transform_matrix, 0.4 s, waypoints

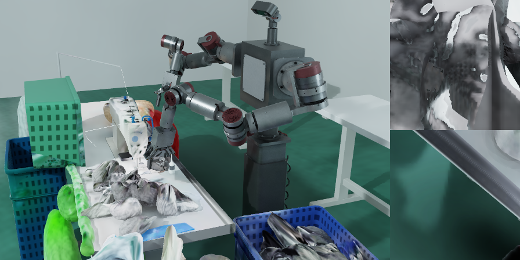R 306 -468 161, 27 0 -96, 63 -76 17, 82. L 496 63 95, 9 -36 -93, -98 -21 -1, 61. Camera 939 1739 883, -32 -88 -34, -94 34 0
right matrix: 0.730 0.629 0.269 0.306 0.653 -0.758 0.001 -0.468 0.205 0.175 -0.963 0.161; gripper: 0.082
left matrix: 0.190 -0.978 0.089 0.496 -0.909 -0.210 -0.360 0.063 0.371 -0.013 -0.929 0.095; gripper: 0.061

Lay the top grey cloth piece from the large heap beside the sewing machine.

right matrix: 0.730 0.628 0.269 0.306 0.652 -0.758 0.001 -0.468 0.205 0.174 -0.963 0.161
left matrix: 0.186 -0.980 0.073 0.470 -0.911 -0.200 -0.361 0.034 0.368 0.001 -0.930 0.029; gripper: 0.055
